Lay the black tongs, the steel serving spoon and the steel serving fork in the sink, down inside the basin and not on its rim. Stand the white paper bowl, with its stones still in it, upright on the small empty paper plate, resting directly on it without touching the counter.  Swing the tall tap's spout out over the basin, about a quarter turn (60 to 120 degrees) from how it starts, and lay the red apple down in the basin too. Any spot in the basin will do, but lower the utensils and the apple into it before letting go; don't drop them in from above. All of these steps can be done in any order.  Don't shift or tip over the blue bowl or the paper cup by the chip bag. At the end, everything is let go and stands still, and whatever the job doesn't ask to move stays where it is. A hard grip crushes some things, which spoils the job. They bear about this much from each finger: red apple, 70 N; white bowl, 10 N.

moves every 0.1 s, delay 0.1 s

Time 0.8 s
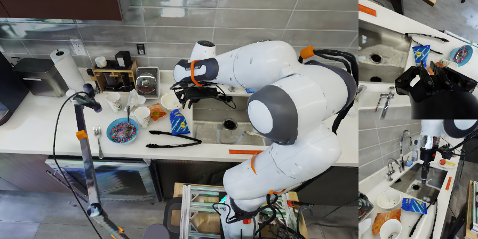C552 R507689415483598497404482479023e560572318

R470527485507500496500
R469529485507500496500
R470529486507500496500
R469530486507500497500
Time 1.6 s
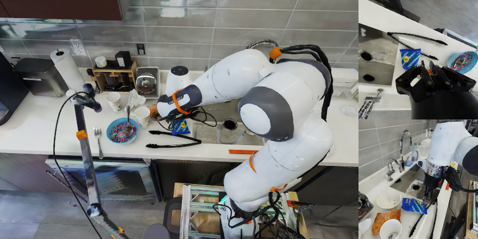C552 R487705405488599509404491475024e554574324

R467529484506500499500
R466529483506500499500
R465528482506499500500
R465527481505499500500
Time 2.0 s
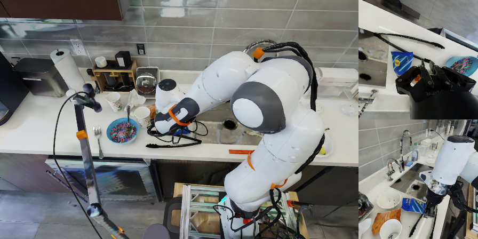C552 R477713399490598514404494473024e550576330

R463525481506500501500
R461524483506500501500
R461523486506500501500
R459521486507500501500
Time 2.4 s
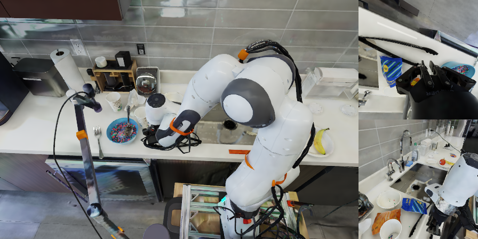C552 R467720392490598520404496471024e545579335

R457520486507500501500
R457518486508500501500
R456517485508500501500
R456515486509500501500
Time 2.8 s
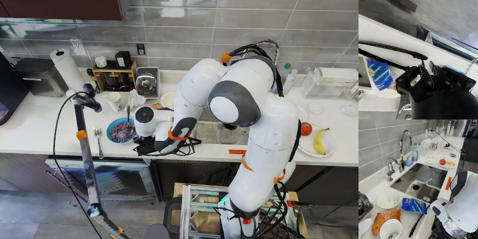C552 R455725385489596526405497470024e537583338

R457514488510500500500
R457512490511500500500
R455510491511500499500
R455509492511501500500
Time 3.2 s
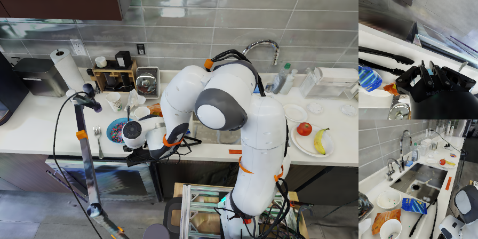C552 R443729378487593533405499468024e528587338

R453507494511501500500
R452506496512501500500
R453506498512500500500
R451504501511500500500
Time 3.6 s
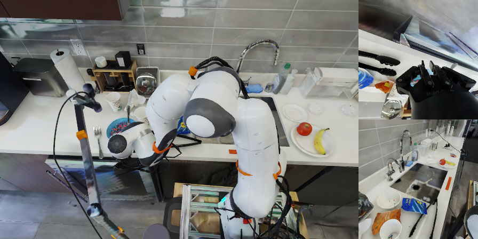C552 R430730374487590541405501467024e520592336

R449503503511500500500
R449502506510501500500
R448501511509501500500
R447500515508501500500
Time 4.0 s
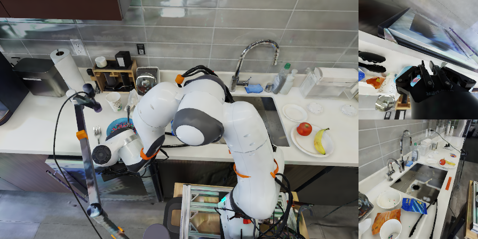C552 R416730373487587548406504467024e512598334

R449499517507501500500
R451499523505501499500
R453498527503501498500
R457498528501501497500
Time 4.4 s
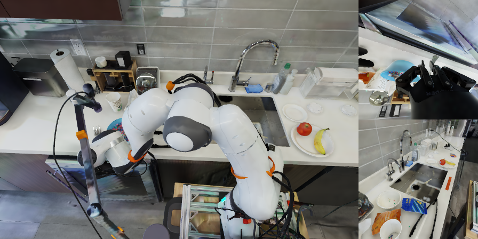C552 R403729378486584552405504468024e506605335

R468499522
R474501520499500497500
R481501518498500497500
R484500518497501497500
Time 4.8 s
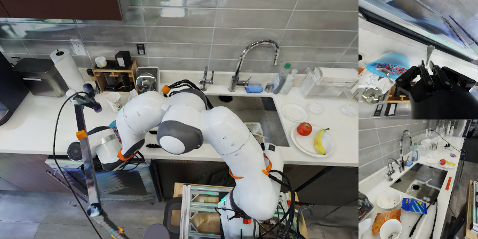C552 R394728384486584553405505468024e503611337

R486500517497501497500
R488500515498501497500
R490500512498500497500
R492501509498500497500
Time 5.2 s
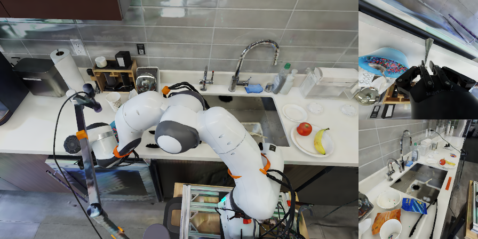C552 R391728388487585551405505468024e501615339

R493501508498500497500
R494500509498501497500
R494500508498501497500
R496500506498501498500
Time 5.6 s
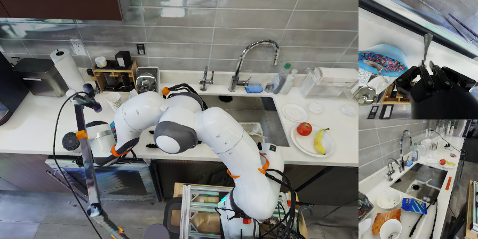C552 R389727391487585551405505468024e501617340

R498501503
R500501502
R501501501498500497500
R501501501498500497500
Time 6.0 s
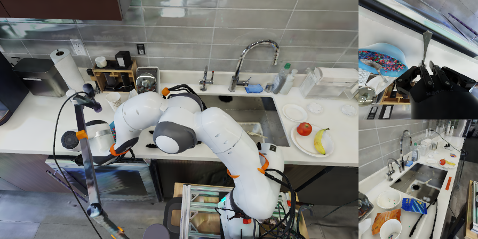C552 R388728391488585550405505468024e500618340

hold
hold
hold
hold
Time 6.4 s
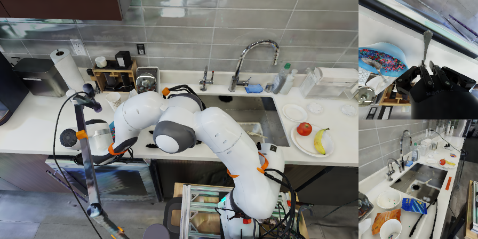C552 R388728392489586549405506468024e500619341

hold
hold
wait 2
R499506505498500497500
R498512509496501494500
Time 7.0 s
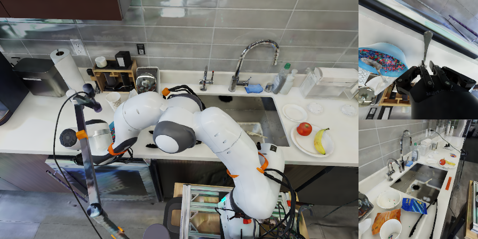C552 R389728392490587549405507468024e500620341

R497512509496501494500
R495515510496500496500
R494516509497500497500
R495515509498500498500
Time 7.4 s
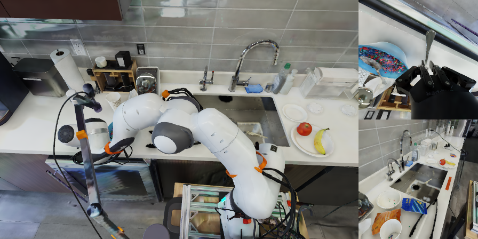C552 R389731394496589545406511469024e498624343

R495513508498500498500
R495511507
R495509506
R495509506499500499500
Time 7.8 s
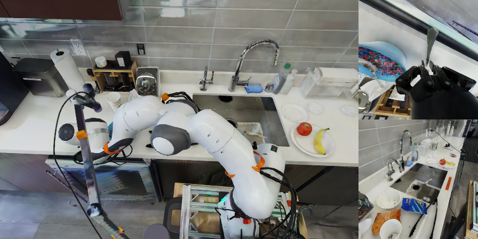C552 R388735396497590543406513468024e497629344

R496509505
R497506504
R497503503
R498501502
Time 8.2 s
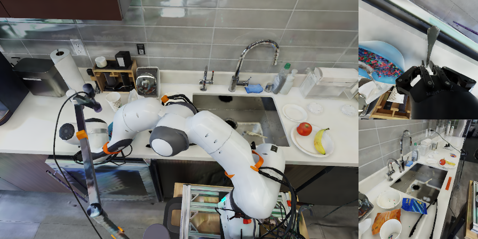C552 R388737397498590543406513468024e496631344

R498500501
hold
hold
hold
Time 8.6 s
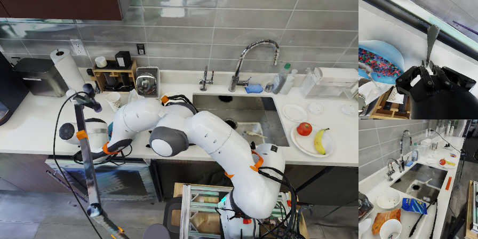C552 R388737397498590543406513468024e496632344

hold
hold
R500500500500500499475
R500500500500500499475
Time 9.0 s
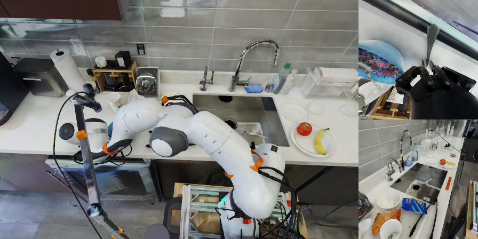C552 R387737398498590543406513468022e496632344

R499500500500500500477
R499500500500500500487
R500500500500500500490
R500500500500500500490
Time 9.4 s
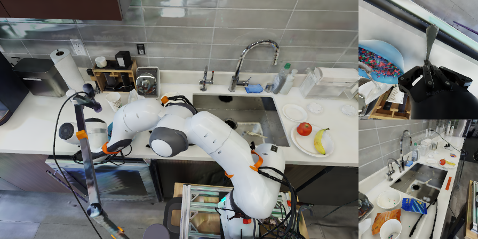C552 R387737398498591543406513468010e496631344

R502489491503498503490
R504477482505496507490
R510471471509493512490
R519465464513491515490
R527469469512492513490
R539471468511493513490
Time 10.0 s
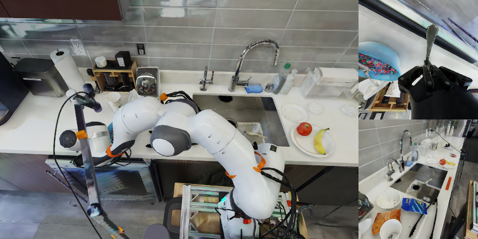C552 R384732389484585550408506461009e498622340

R545471469511492513490
R546472471510493513490
R553470473507493511490
R557468477504494509490
